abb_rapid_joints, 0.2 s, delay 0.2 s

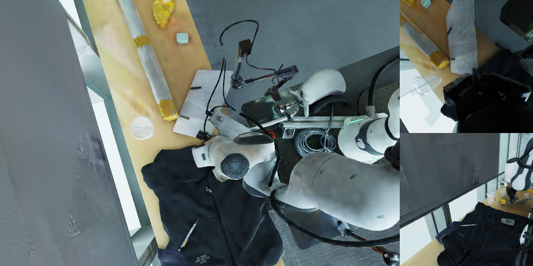R joints 27 39 -38 -132 5 168 -53, 509 -192 126, 2 -38 -92, -69 66 -29, 11. Camera 588 -75 1076, -5 -15 -99, -95 32 0
MoveAbsJ [27.4,38.9,-38.1,-132.3,5.4,168.5,-52.7], vmax, fine, tool0;
g_MoveTo 10.6;

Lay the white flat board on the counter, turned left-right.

MoveAbsJ [13.4,31.9,-31.5,-145.3,-3.4,185.0,-68.6], vmax, fine, tool0;
g_MoveTo 0.0;
